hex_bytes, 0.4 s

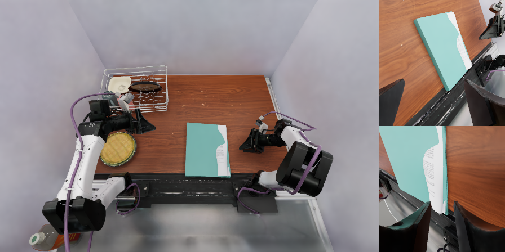R 279 774 298, -66 71 25, 72 69 -6, 32. L -180 623 343, 74 47 48, 67 -62 -41, 86. Camera 854, 0 88 48, 100 0 0

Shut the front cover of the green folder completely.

8BD77456F6108607592377F97F98067FB8097F900C
